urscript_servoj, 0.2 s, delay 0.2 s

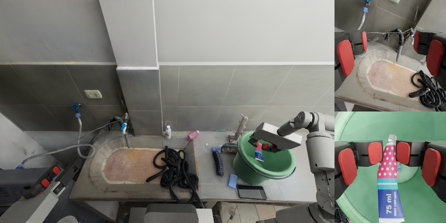R joints -90 -72 -107 76 -20 77 10, 481 -578 263, 31 -17 -93, -51 -86 -1, 3. L joints 15 -70 -82 -107 -158 77 -20, 255 507 432, 93 2 -36, 13 -95 29, 106. Camera -46 2 1109, 70 3 -71, 2 -100 -2
servoj([-1.5744, -1.2552, -1.8632, 1.3238, -0.3551, 1.3491, 0.1764]) # right
rq_move(248) # right
servoj([0.2671, -1.2274, -1.4369, -1.8722, -2.7559, 1.3460, -0.3575]) # left
rq_move(0) # left

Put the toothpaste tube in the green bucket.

servoj([-1.5772, -1.1645, -1.9656, 1.6222, -0.4415, 1.0488, 0.2246]) # right
rq_move(255) # right
servoj([0.2685, -1.2292, -1.4397, -1.8774, -2.7583, 1.3420, -0.3594]) # left
